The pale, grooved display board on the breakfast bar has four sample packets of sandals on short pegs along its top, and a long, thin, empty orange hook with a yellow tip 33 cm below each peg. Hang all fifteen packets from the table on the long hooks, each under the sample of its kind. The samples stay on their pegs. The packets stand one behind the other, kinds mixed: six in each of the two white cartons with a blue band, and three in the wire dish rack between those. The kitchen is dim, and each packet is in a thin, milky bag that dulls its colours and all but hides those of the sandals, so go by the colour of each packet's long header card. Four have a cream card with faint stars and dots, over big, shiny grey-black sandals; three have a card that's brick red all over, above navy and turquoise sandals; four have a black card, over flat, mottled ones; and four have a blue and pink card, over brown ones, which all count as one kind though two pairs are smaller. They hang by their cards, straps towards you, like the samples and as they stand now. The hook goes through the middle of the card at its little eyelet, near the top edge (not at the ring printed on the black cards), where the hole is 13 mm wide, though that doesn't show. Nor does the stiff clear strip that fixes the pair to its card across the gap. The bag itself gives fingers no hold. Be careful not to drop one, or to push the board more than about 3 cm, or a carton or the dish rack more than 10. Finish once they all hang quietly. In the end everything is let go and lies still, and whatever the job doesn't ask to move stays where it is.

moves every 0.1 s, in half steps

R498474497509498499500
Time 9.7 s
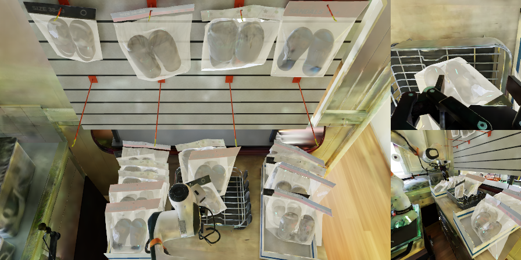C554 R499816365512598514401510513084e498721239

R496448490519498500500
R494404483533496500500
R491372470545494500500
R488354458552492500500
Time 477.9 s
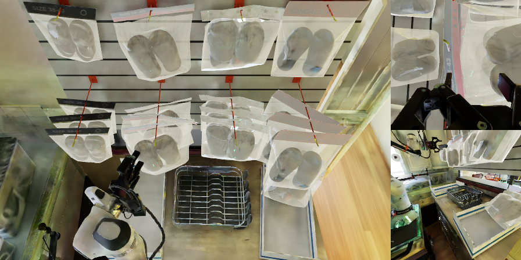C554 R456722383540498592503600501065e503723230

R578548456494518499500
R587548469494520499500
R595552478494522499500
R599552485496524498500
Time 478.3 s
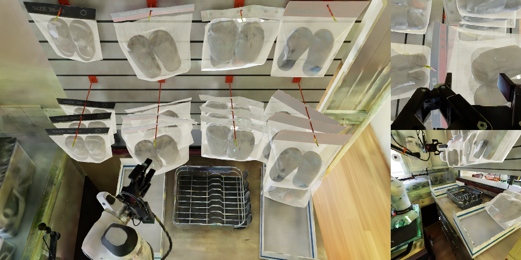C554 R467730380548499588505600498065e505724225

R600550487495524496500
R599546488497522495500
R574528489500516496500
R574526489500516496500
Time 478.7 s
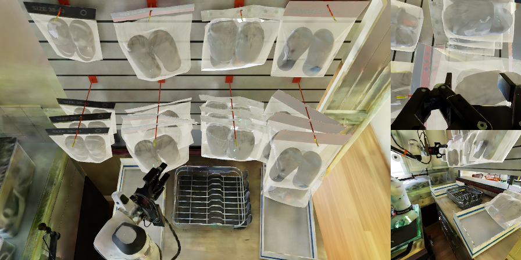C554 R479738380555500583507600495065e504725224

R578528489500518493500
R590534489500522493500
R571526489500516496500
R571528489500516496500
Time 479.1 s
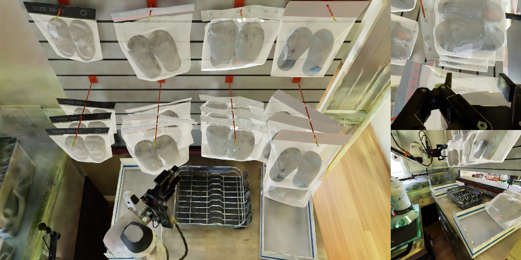C554 R489744380562500579510599493065e504725224

R575528491499518494500
R586534491500522493500
R567526494500516496500
R568530495500516496500
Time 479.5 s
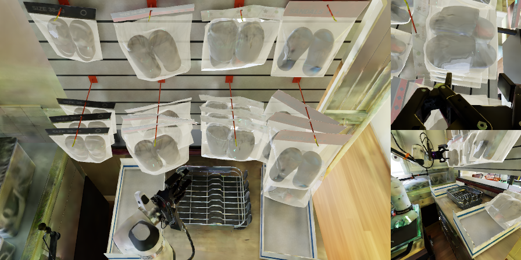C554 R500749380568498573512599491065e503725225

R572532498499516494500
R583538497499520494500
R566530499497516495500
R566530499498516497500
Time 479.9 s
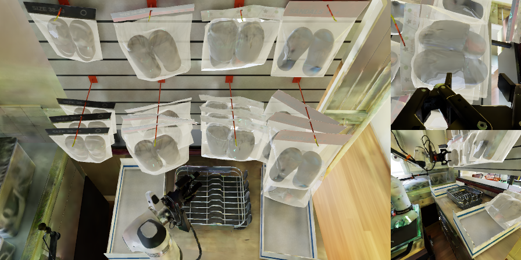C554 R510755380573498568513598489065e502724226

R570532499498516497500
R583538497499516494500
R564530497500514496500
R566532496498512497500
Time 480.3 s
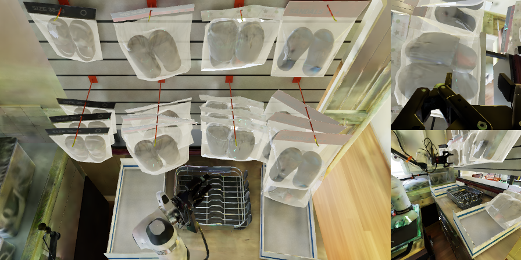C554 R520761379577497564514598487065e502723229

R571532496498514497500
R582538496498514497500
R565528495499512498500
R566530496499512498500
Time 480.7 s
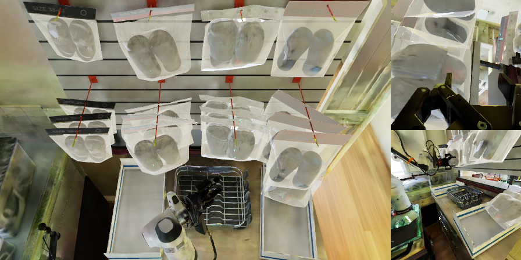C554 R530766379580498560515598484065e501723231

R569532497499512498500
R581538497498512497500
R563530496499510498500
R564532500497508499500
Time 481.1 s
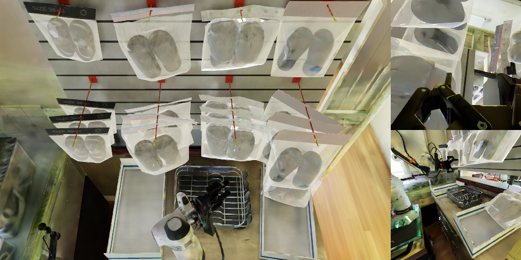C554 R540772378583498556515597483065e501722234

R567534505498508501500
R581540508498508504500
R586548517497506507500
R588550523497504511500
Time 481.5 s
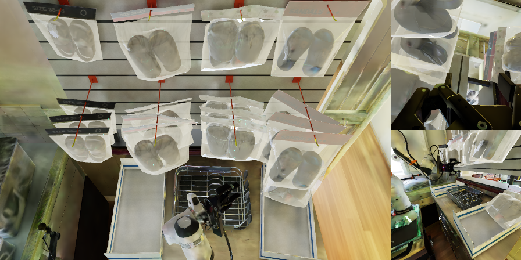C554 R551778378585499553513597481065e502721239

R586550529499502513500
R559530527499500510500
R559528534497500511500
R561530542497498514500
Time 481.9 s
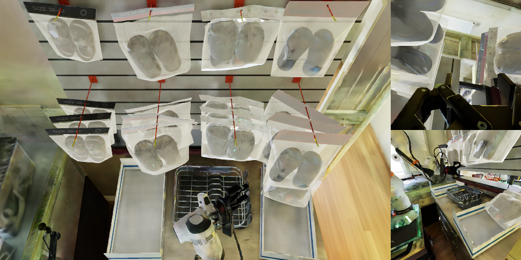C554 R560785381584505553507598480065e503720244

R575536548499496517500
R562526539499498513500
R567526543500496514500
R567528550499494517500
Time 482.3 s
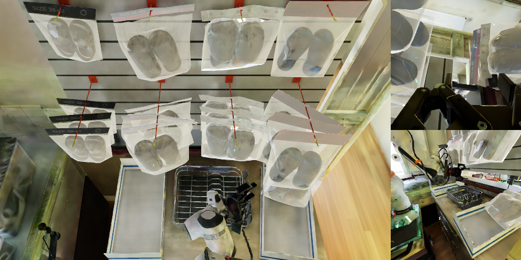C554 R569791385583512555500598479065e505720250

R577530556499492522500
R564520545498494515500
R566520549497494518500
R567522555498490520500
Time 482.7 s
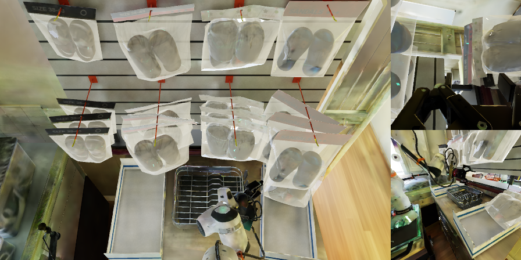C554 R578795389579521558491597478065e508720256

R574522558498490523500
R566516549499492517500
R559512548498492515500
R549510547500492514500
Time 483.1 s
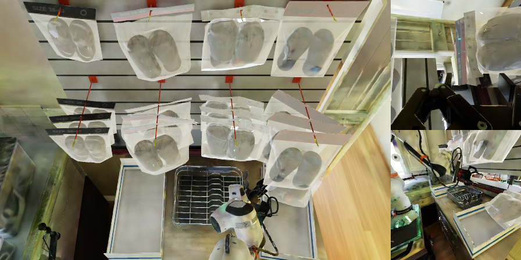C554 R587799394574529561482595476065e511721263

R545508545500492514500
R543506542500494512500
R537502536501494509500
R530500533500496507500
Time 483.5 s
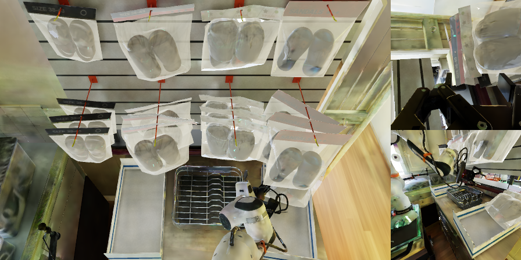C554 R592801397570534563476594475065e513722268

R526498531500496504500
R524496530500496504500
R524496527500496504500
R524496527500496504500
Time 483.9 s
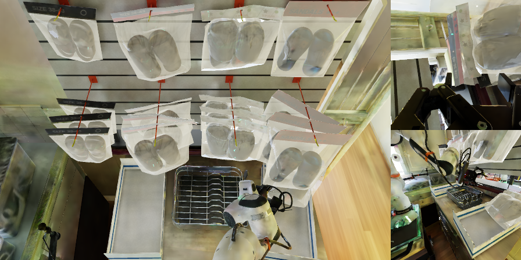C554 R594802399568537564474593474065e514723272

R521494522
R514492519
R511492517
R508490516
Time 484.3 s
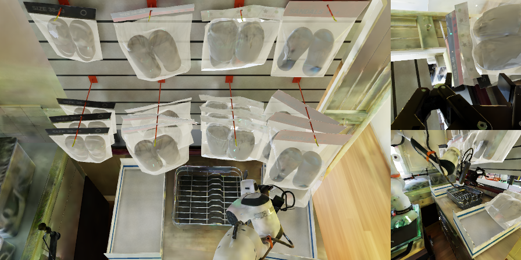C554 R596803400567537564473593474065e514723274

R507488515
R508488514
R507490512
R505494508
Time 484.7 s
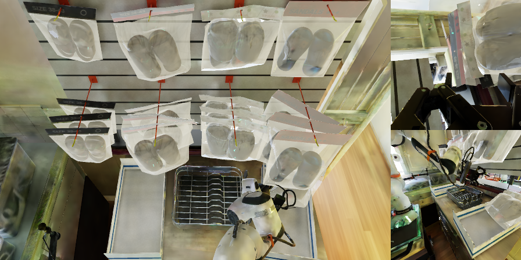C554 R597802402567537565473593474065e515723274

R500498504
hold
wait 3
R496500505e499500503
R497502521497498492500e501504513
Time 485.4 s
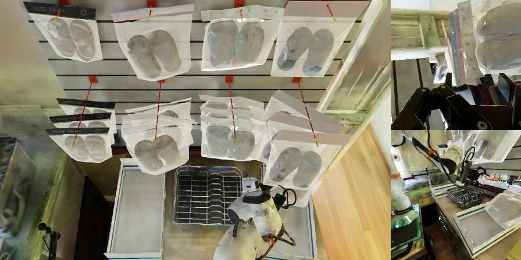C554 R597802402567537565474593474065e515724276

R494508544494496483500e503510531
R491514572489494471500e505520553
R488524597485494460500e512530575
R484536618482494452500e521540591
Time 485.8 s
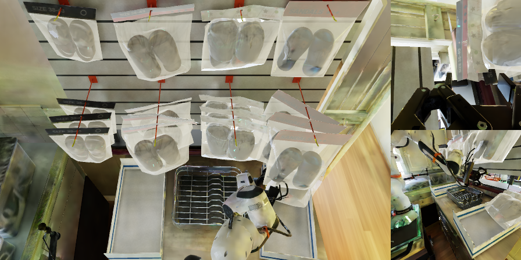C554 R593803412568531566486594470065e515726282

R477550630481498451500e530552601
R475562634480500453500e541564607
R472570628478506457500e551574605
R473572619479512463500e561584598
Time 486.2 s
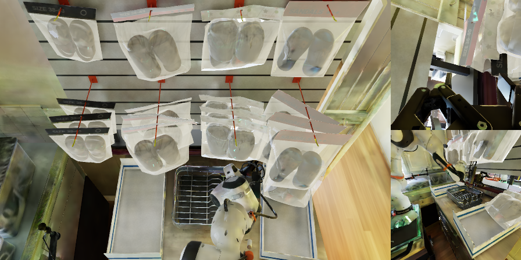C554 R585811432572519567510592463065e519734296

R479568603481518469500e572590589
R491562584482526478500e579596578
R507552560480534487500e584598566
R525542536478540495500e587598552
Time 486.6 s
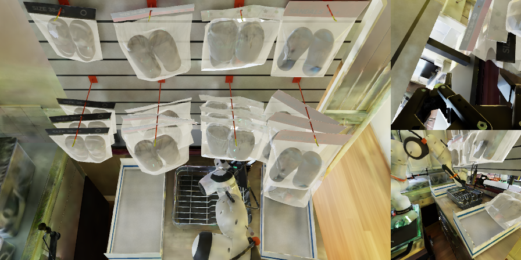C554 R580819446580513559518588456065e529747307

R543534513478544502500e585596539
R560526491476548510500e585590527
R570524473476548518500e579584517
R573522459475546520500e571576508
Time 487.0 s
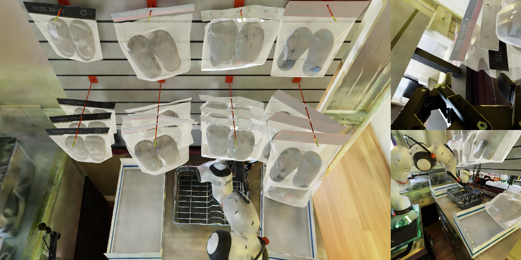C554 R586821447589518541507585448065e540758311

R567520453474540523500e559564503
R556520453476534522500e548552501
R537518461478526518500e531536500
R520516471482516513500e517522501
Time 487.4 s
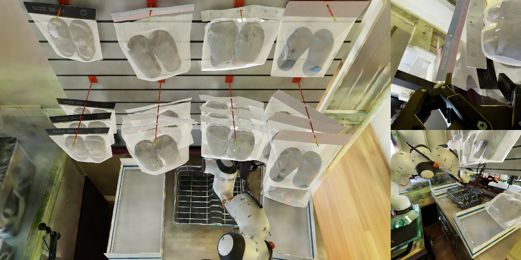C554 R594822443592527527493582443065e546765311

R507512477485510510500
R499508479487508506500
R499506479487508506500
R499504479487506506500
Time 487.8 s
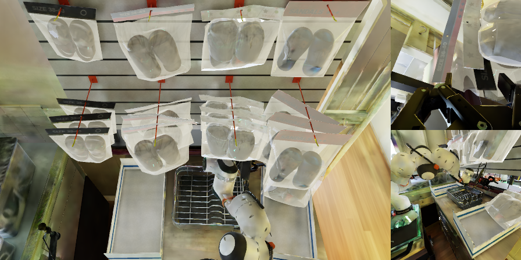C554 R595823442592529526490581442065e547767311

R499502479489506505500
R499500484490504504500
R500500488494504501500
R500502493
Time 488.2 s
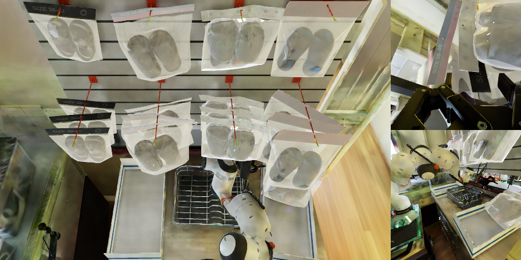C554 R595823440592532522487579439065e547766311

hold
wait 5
R515504509498498501500
R531510516498498504500
R556518529496498505500
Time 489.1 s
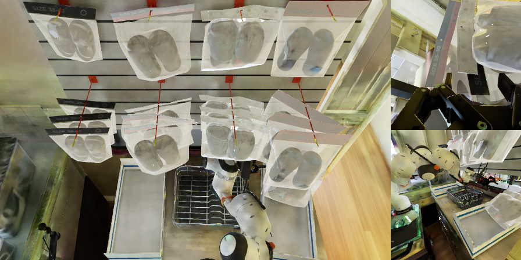C554 R597824440592533520486577438065e548768312

R571526538495498508500
R558524537497496507500
R557526538498496504500
R548522536
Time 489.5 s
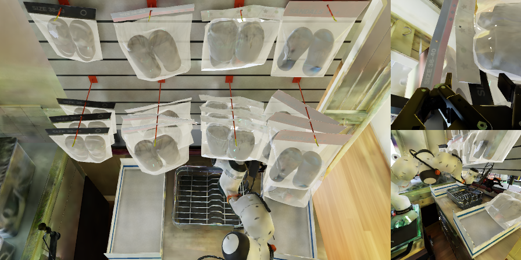C554 R606828442591537519482575436065e549773313

R541516536
R538512535502494496500
R533508534502494496500
R531506530502494496500
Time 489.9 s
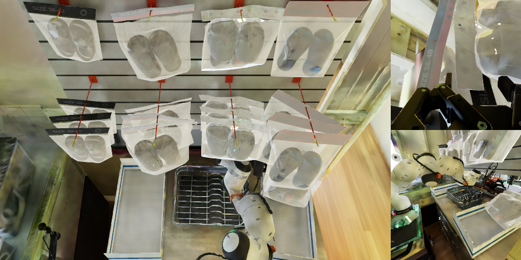C554 R612831444590539518481575436065e550777315

R527504528501494494500
R519500526503494493500
R517500527503492493500
R518500524503492493500
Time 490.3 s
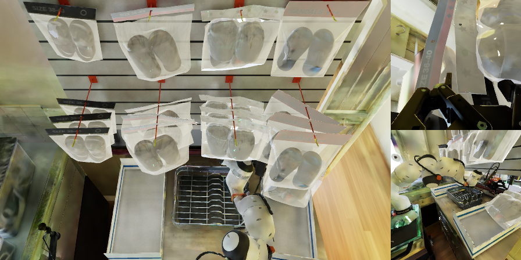C554 R614832445590539518481575436065e549779316

R522502524501494494500
R524502523501494494500
R518500522501494494500
R514500519503494493500
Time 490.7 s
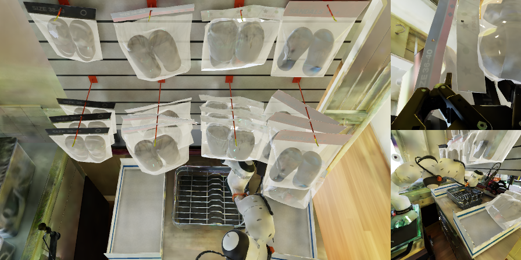C554 R616832446590539518481575436065e549781316

R512498519503494493500
R511498517502494492500
R508496516502494492500
R508496516503494493500
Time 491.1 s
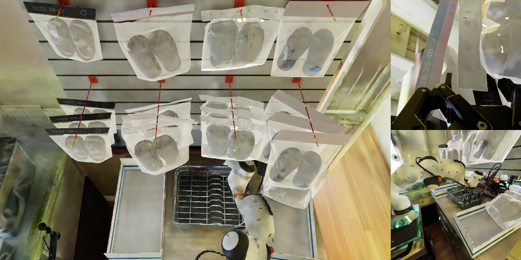C554 R617832446590538519482575436065e549781317

R506496513501496494500
R502496511
R499496506
R496498505
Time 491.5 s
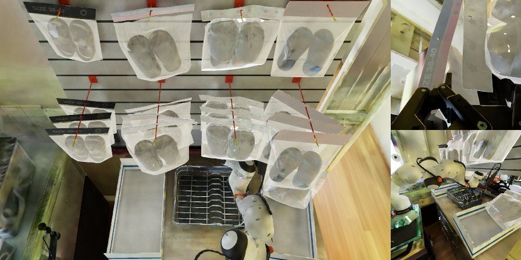C554 R617832448591536521485575436065e549782317

hold
hold
hold
hold
R501502497501500502460
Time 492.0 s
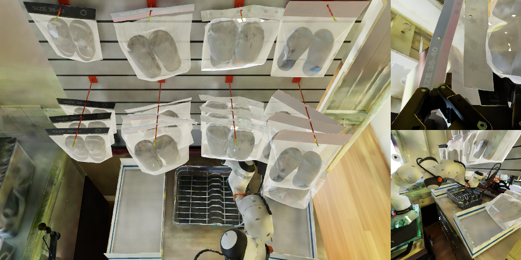C554 R617832448591536521485576436063e548782317

R501502497501500502460
R501500497501500502460
R501500497501500502460
R499498498501500502460
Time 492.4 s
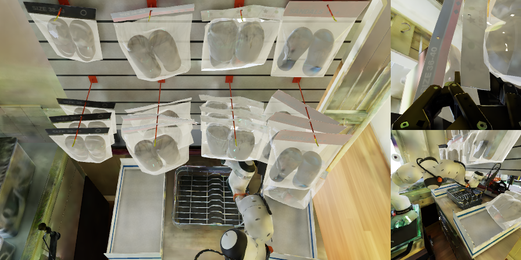C554 R617832448591536521485575436043e548782317

R499498498501500502460
R499498498501500502460
hold
hold
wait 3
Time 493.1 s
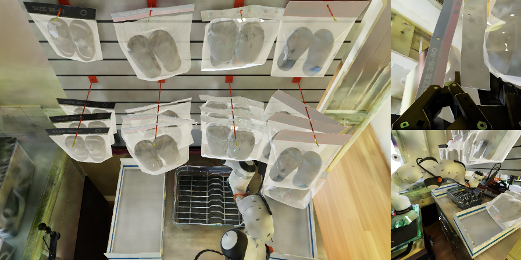C554 R617832448591536521484576437043e549782317

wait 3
R498484497
R497468495
R499450475505500497490
R499436456510502494490
R502438428520504490490
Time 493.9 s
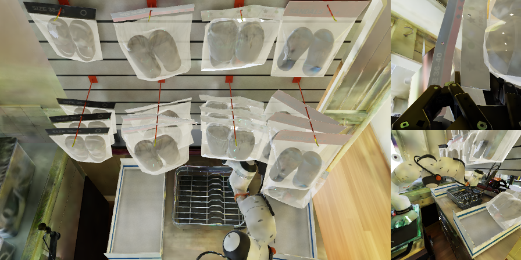C554 R617828446590537522483579441043e551778314

R504442405526506486490
R503452404524506485490
R501454396525506480490
R499450392528506478490
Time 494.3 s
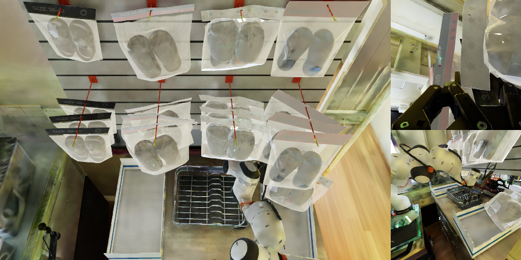C554 R618824435591532525482587454043e556767304

R498448402526506477490
R500450394526508477490
R503452387528508478490
R504456394527508479490
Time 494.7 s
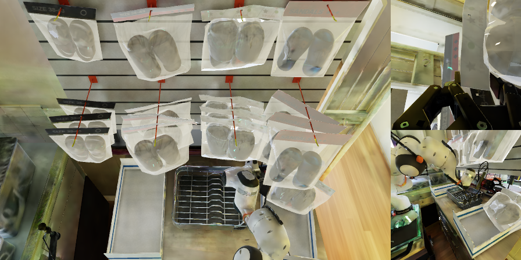C554 R618820423593523527486594469043e557758295

R505454391527510479490
R507452387528510478490
R505454395524510478490
R505450395524508478490
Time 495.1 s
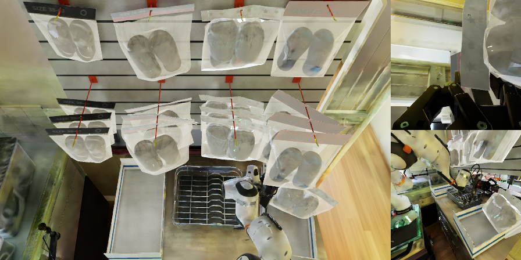C554 R618817410595515526489598484043e556750287

R504444394524508478490
R504442401522508479490
R504432401518508479490
R507422399514506482490
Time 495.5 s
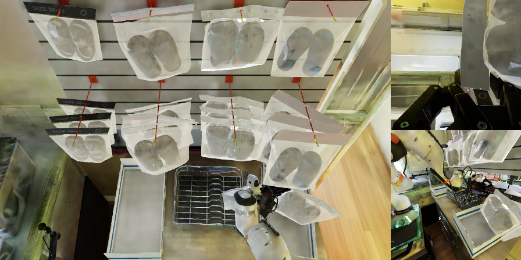C554 R618814398596509525492600495043e552743279

R510414402512506481490
R510394392507506481490
R508380381504504483490
R506358385502504485490
